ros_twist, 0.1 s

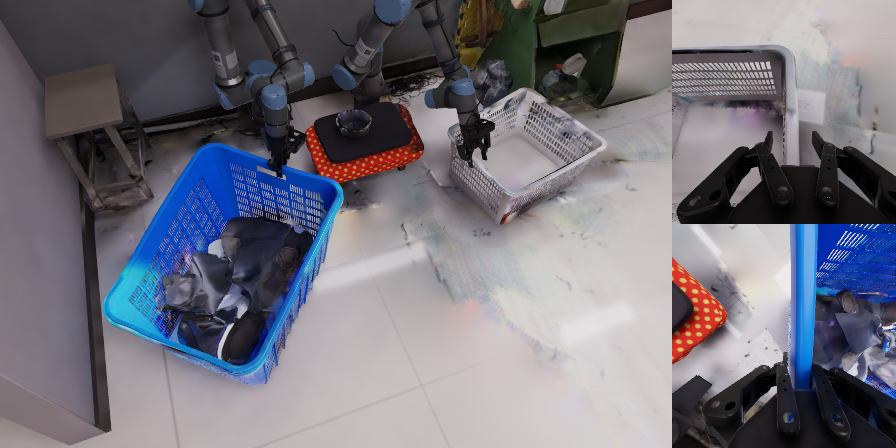R 486 -306 351, 16 -7 -99, 71 -68 16, 26. L 617 431 242, 51 13 -85, 20 -98 -4, 63. Camera 1612 -508 1650, -54 19 -82, 35 94 -1

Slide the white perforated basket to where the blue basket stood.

right_twist: {linear: {x: -0.010, y: -0.014, z: -0.002}, angular: {x: 0.00, y: 0.00, z: 0.00}}
right_gripper: {position: 0.000}
left_twist: {linear: {x: -0.002, y: 0.005, z: -0.029}, angular: {x: 0.00, y: 0.00, z: 0.00}}
left_gripper: {position: 0.063}
